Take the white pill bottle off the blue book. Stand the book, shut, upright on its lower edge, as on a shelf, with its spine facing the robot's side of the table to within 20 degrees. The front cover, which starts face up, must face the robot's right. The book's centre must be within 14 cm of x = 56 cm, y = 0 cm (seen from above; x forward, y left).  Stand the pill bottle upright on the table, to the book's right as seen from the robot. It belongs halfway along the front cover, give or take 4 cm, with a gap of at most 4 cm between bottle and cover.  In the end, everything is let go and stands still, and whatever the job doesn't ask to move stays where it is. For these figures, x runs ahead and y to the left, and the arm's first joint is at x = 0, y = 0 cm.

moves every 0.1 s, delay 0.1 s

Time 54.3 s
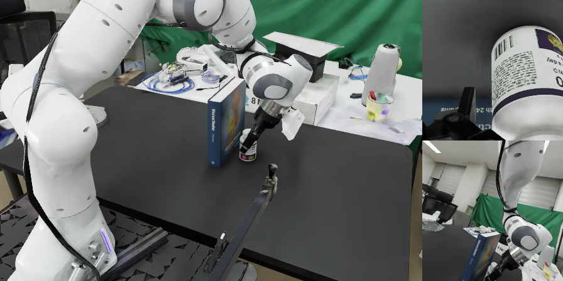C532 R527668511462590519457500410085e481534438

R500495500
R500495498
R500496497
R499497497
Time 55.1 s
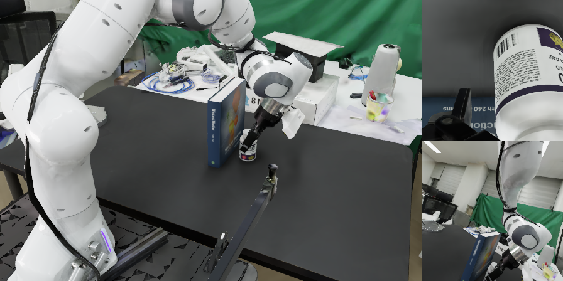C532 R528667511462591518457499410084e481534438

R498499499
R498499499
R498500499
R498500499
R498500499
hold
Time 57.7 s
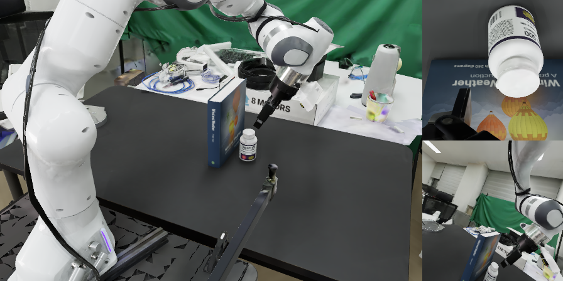C532 R537642505462591518456499410084e477524432

R501501502
R500500502
R499498501
R499498500
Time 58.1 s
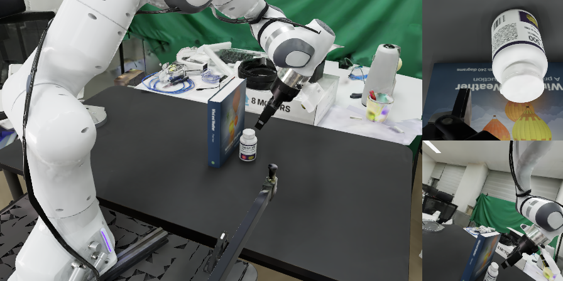C532 R538643506462591518457499410084e478525432

hold
hold
hold
hold
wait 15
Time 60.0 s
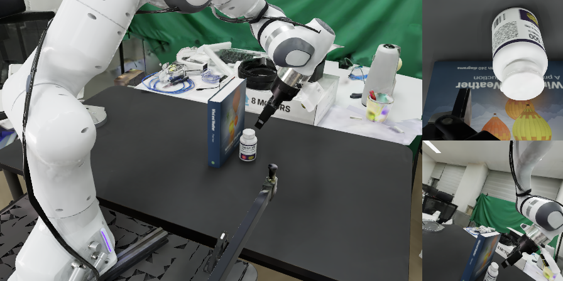C532 R537642506461590518457499410084e478525432

hold
hold
hold
hold
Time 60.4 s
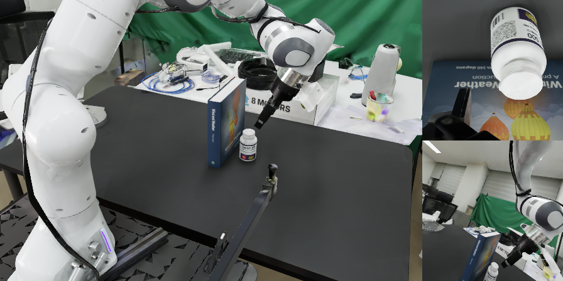C532 R537642506461590518457499410084e478524432

done
